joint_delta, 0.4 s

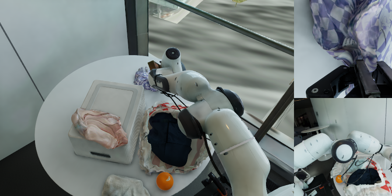R joints -7 73 -17 -54 15 153 82, 848 -263 38, 41 -21 -89, 88 -17 45, 16. Camera 60 336 969, 56 -33 -76, -51 -86 0

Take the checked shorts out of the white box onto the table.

R488495510506505487495532
